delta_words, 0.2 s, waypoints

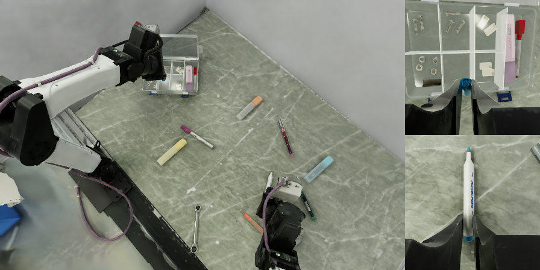R 209 727 30, 21 65 73, 96 0 -28, 12. L -141 655 435, 17 78 61, 98 -19 -3, 11. Camera 748, 0 95 31, 100 0 0

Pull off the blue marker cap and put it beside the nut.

R close 12 L near 1 tipaway 0 close 11
